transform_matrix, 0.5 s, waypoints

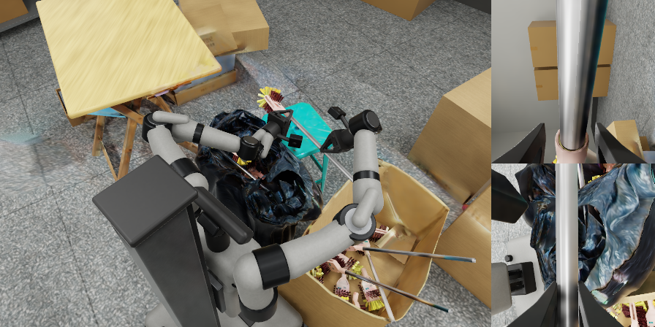R 468 31 795, -33 54 -77, 87 -14 -47, 14. L 499 212 797, 99 11 -8, -8 -1 -100, 34. Camera -227 -322 1695, 42 43 -80, 72 -69 0
right matrix: 0.366 0.869 -0.332 0.468 0.831 -0.145 0.538 0.031 0.419 -0.473 -0.775 0.795; gripper: 0.014
left matrix: 0.108 -0.084 0.991 0.499 -0.994 -0.006 0.108 0.212 -0.003 -0.996 -0.085 0.797; gripper: 0.034

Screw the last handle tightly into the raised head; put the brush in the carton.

right matrix: 0.303 0.927 -0.221 0.510 0.838 -0.148 0.526 0.009 0.455 -0.345 -0.821 0.793; gripper: 0.000
left gripper: 0.035
